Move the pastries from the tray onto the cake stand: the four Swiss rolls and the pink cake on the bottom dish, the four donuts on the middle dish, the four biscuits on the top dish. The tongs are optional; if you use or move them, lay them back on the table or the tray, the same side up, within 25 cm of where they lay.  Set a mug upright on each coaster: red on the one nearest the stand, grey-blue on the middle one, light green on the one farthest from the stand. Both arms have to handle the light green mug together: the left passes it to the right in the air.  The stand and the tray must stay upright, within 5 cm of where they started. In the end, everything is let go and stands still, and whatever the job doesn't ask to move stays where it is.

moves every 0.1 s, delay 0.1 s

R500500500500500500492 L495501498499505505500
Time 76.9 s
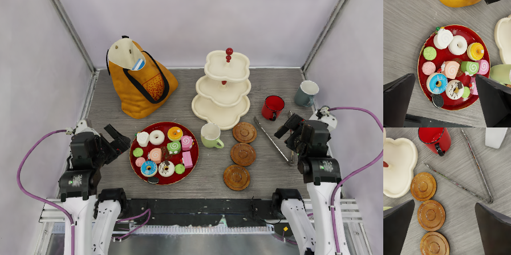C561 R585686347525555580583530453087 L431686339498559581581453536087

R500500500500500500492 L489502496498510511500
R489502500499493499494 L483503494497516517500
R479504499498487498500 L482502494497522521500
R457507499497472496500 L483499493498530525500
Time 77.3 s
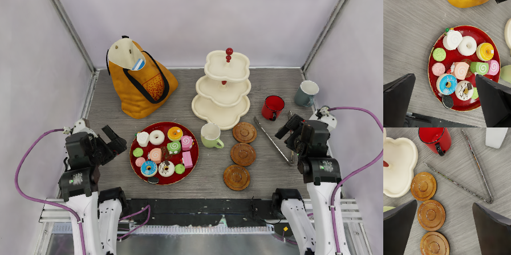C561 R583687347522555580585530456079 L424689338494562578586464535087

R442509498497462493500 L483496494499536528500
R423508499499449491500 L480493495500537531500
R412506500501442490500 L478493497500537533500
R403503502505437490500 L478493498500523523500
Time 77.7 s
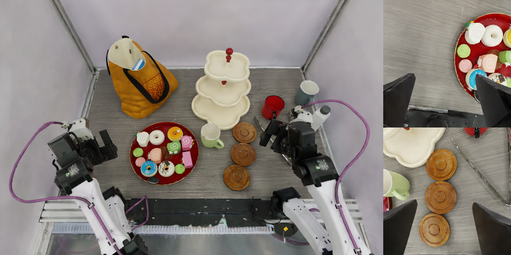C561 R563691346488559580597522498079 L415690336496565575598488515087

R398499503508434491500 L478492498500508513500
R396499501510433492500 L488491500501502506500
R396497498512433494500 L496491501502502503500
R397495497514432497500 L501491502503503502500
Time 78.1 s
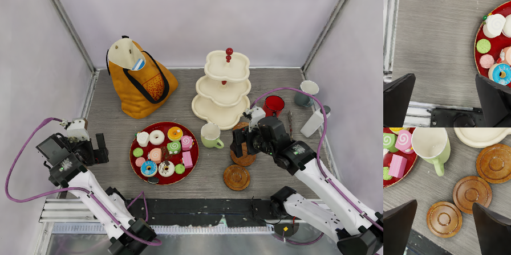C561 R534700343451568554581513557079 L409691335493567574599498511087

R397489497517431500500 L502491502503503502500
R404491497517433503500 L503491502503503501500
R410500494515434502500 L503491502503503501500
R424507494512442502500 L503492502503502501500
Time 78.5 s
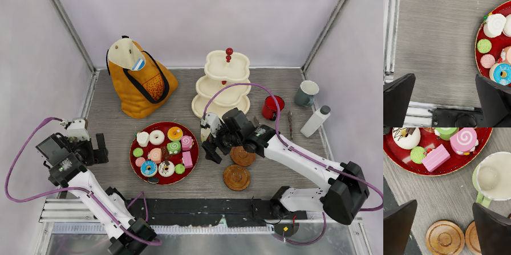C561 R508706341432571518531507595079 L409690335493566575600499510087

R434510495510449502500 L502495501
R445511503510465505500 L502498500
R453512509510477508500
R473515505505490505500
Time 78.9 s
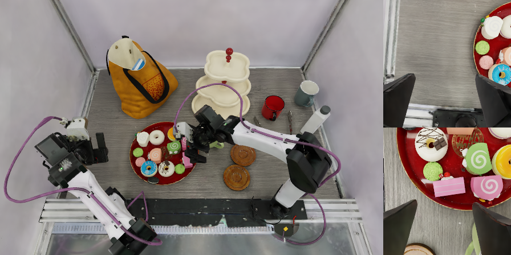C561 R493716342432573494494502600079 L410689335494565576600499509087

R485514502501497503500
R490504500
R493500498
R494499498
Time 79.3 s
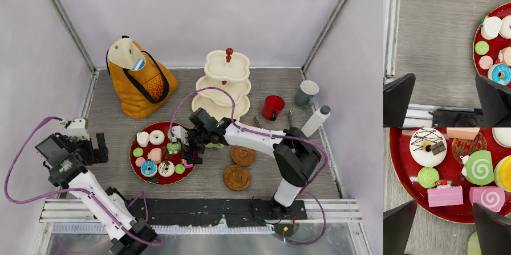C561 R490720343431572494491500600079 L410689335494565576600499508087

R495499498
R495499497
R496499497
R496499497
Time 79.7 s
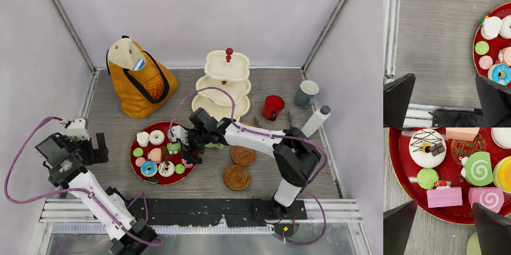C561 R489719343431572494491500600079 L410689335494565576600499508087

R497500498
R498500498
R499500498
R499499498
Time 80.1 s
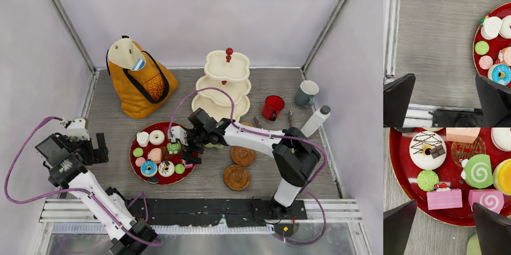C561 R489719343430571494491500600079 L410689335494565576600499508087

hold
hold
hold
hold
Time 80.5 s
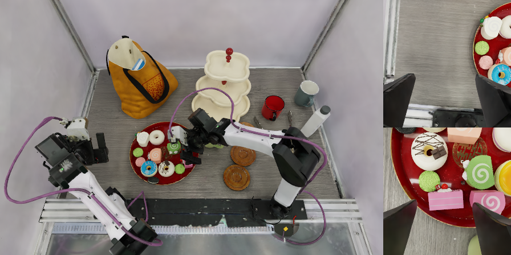C561 R489719342430571493491501600079 L410689335494565576600499508087

hold
R499508500
R498516501500500501500
R498522501
R498524501
R497520503
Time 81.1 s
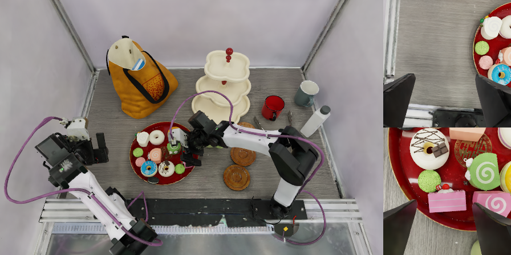C561 R489725342431572492490502600079 L410689335494565576600499508087

R496516504502501503500
R495516505502501503500
R496517504502501503500
R497517503
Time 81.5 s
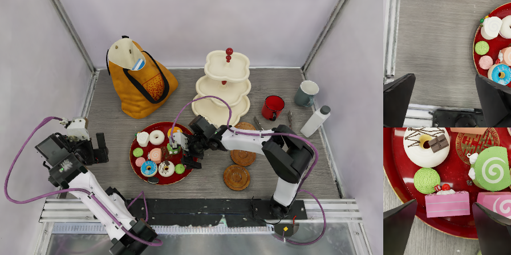C561 R489731342430571493491502600079 L410689335494565576600499508087

R499517502501500501500
R498510502
R498506503
R500504501
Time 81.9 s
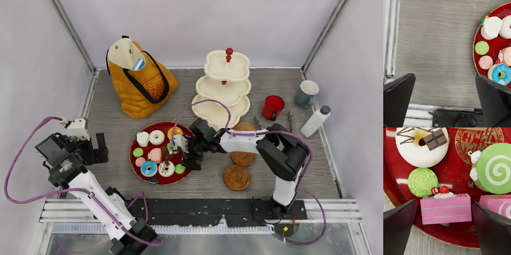C561 R488735342429570493491501600079 L410689335494565576600499508087

R501503501
R502503500
R502503500
R502502500
R502502500
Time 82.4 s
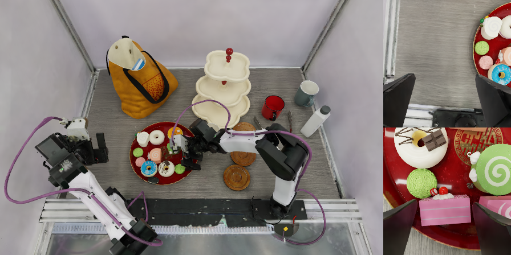C561 R488735342429570493491501600079 L410689335494565576600499508087

R502502500
R502502500
R502502500
R502502500
R502502500
R502502500500500499467
R502502500500500499467
R501501501500500499477
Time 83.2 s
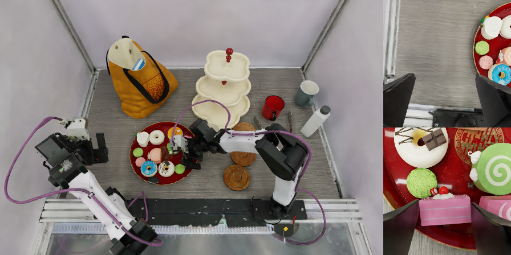C561 R488736342429570493491501600063 L410689335494565576600499509087

R501499501500500499484
R501499501500500499485
R501499501500500500485
R502491500500500499490
R503483499499500499490
R505471496498500497490
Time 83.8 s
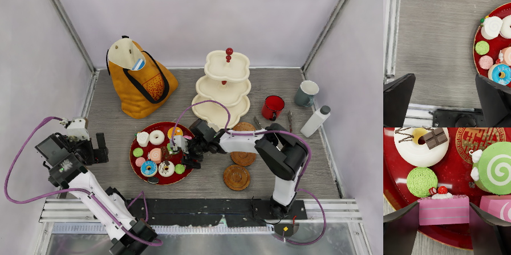C561 R488736342429570493491501600063 L410689335494565576600499509087

R508459494497500495490
R512444493497502498490
R515434494498505502490
R519430497501510512490
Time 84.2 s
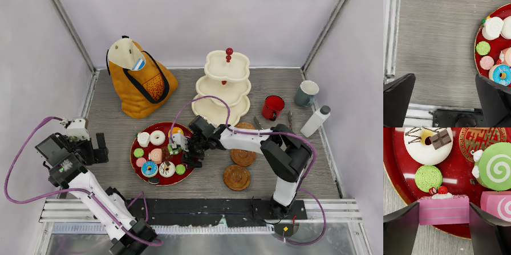C561 R492727339433574489490506599062 L410689335494565576600499509087

R520429503504515521490
R534442500503519524490
R544454494501520523490
R550464493501518522490
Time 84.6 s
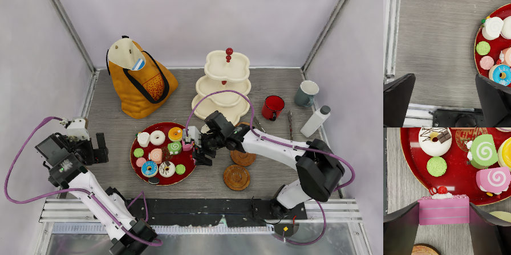C561 R504714337424565503506503600062 L410689335494565576600499509087

R553468494502516521490
R551475503505513521490
R549481508507511519490
R543489519509508517490
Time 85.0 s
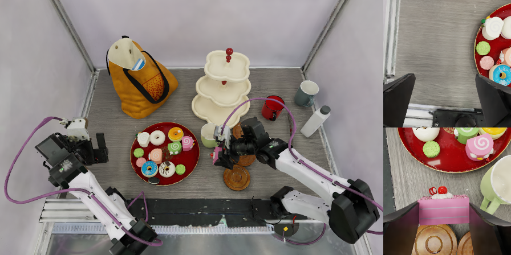C561 R524709338417551521526504596062 L410689335494565576600499509087

R539493527512507515490
R531491542516507516490
R525485555520508517490
R519483561520508516490
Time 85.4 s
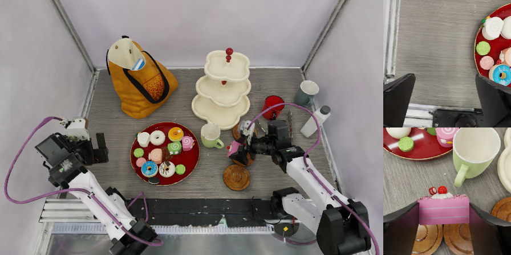C561 R538712348416541537542504591062 L410689335494565576600499509087

R516483562518509514490
R512482556517509512490
R510482552516508511490
R508482548515508511490
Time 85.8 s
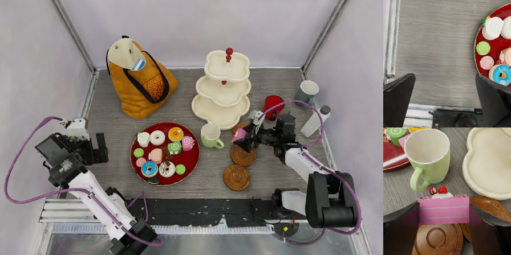C561 R543714364418530549552501586062 L410689335494565576600499509087

R508482548515507511490
R506481548515507511490
R506478549516507511490
R506473554518508512490
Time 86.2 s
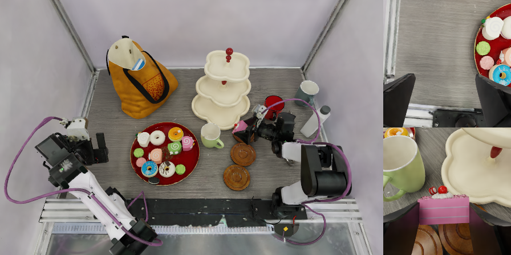C561 R545719375420523556558504582062 L410689335494565576600499509087

R507467561521509512490
R508465565521510512490
R508466564521511512490
R507478550515508508490
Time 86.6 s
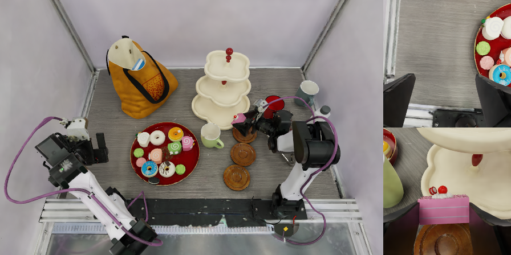C561 R546720389422511562563505578062 L410689335494565576600499509087

R505490537509505504490
R504488523507503502490
R503484518507503501490
R503480514508503501490
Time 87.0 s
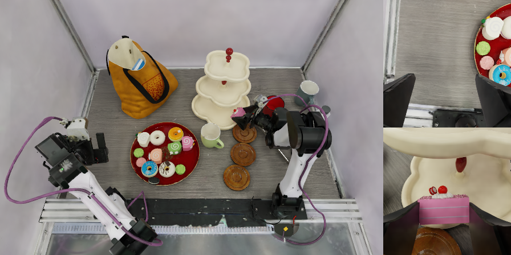C561 R547723395424509564564506576062 L410689335494565576600499509087

R503480513508503501490
R503480513508502501490
R503480513508502501490
R502482512507502501490
R502487508505502501490
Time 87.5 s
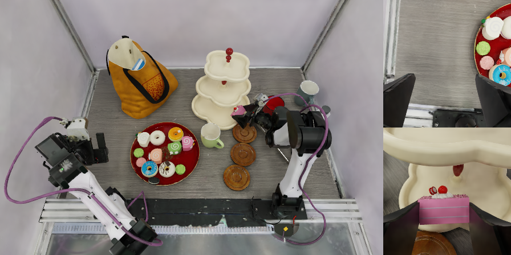C561 R547720397424506565565502576062 L410689335494565576600499509087

R502493504
R501496501
R501498500
hold
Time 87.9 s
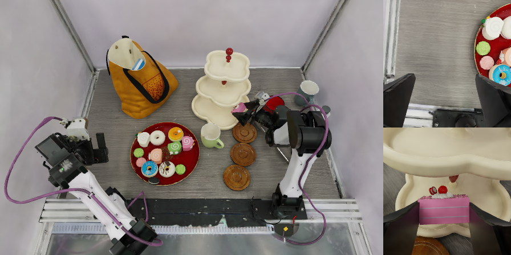C561 R547718398425504566566501575062 L410689335494565576600499509087

hold
R494505508500503499490
R488511516501505499490
R480518523501505499490
R473527524500503499490
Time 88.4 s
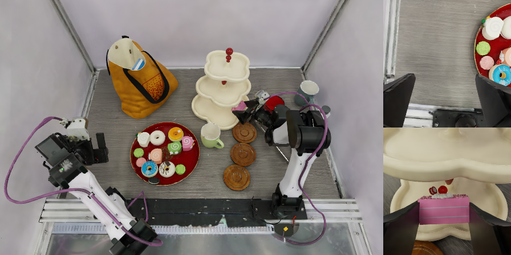C561 R546719403427502569569499573062 L410689335494565576600499509087

R477528519
R483524514
R490521509
R491522505500500500490
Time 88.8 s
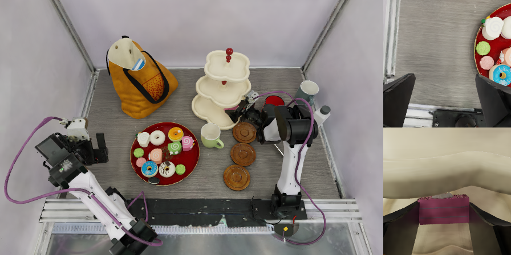C561 R540727408428504570570500572062 L410689335494565576600499509087

R492517501
R493511499
R494504498
R494502499
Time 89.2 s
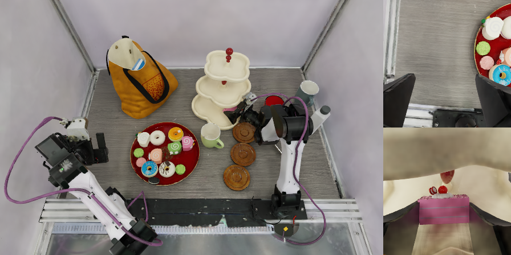C561 R540731408429504570570500571062 L410689335494565576600499509087

R494503498
R495504498
R497505498
R500504499
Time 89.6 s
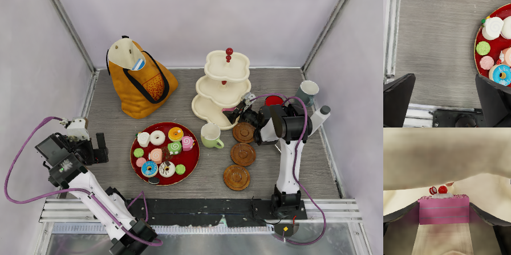C561 R538731408428504569569500572062 L410689335494565576600499509087

R500502499
hold
hold
R500500500500500500521
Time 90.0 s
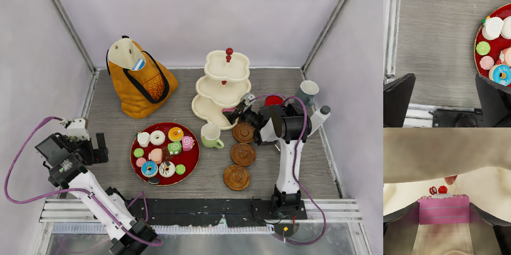C561 R538731408428504569569500572062 L410689335494565576600499509087

R500500500500500500521
R500500500500500500518
hold
R500498499
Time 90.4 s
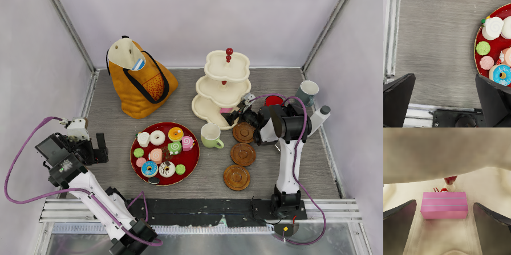C561 R538731408428504569569500572081 L410689335494565576600499509087

R501497498
R503490496499500500500
R505484494
R514472481499498500500
R522461469499496500500
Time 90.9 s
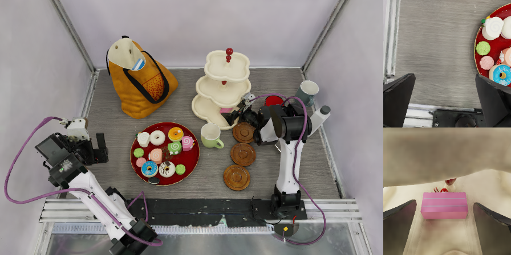C561 R538730407428504569569500572081 L410689335494565576600499509087

R528464460496496498500
R529472459493497496500
R520492458487499493500
R512508456481501489500
